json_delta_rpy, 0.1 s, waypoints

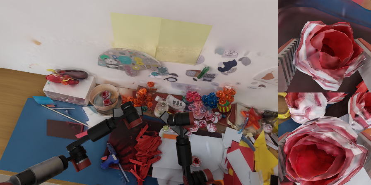R 435 -203 108, 23 -20 -95, -64 -76 0, 52. L 465 48 118, 20 2 -98, 16 -99 1, 46. Camera 33 -25 1258, 46 2 -89, 8 -100 2

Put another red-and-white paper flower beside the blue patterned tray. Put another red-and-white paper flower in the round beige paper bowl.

{"right": {"position": {"x": 2.2, "y": 11.1, "z": 22.6}, "rotation": {"roll": 0.0, "pitch": -0.4, "yaw": -0.1}, "grip": 0.72}, "left": {"position": {"x": 8.1, "y": 9.2, "z": 21.7}, "rotation": {"roll": 0.0, "pitch": 0.3, "yaw": 0.2}}}
